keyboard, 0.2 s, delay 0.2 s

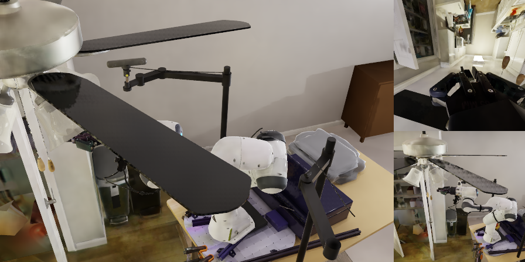R -394 724 970, -100 3 2, -2 1 -100, 29. Camera 1510, 0 59 81, 100 0 0

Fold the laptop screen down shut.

> d7 f10 w55 e9 x14
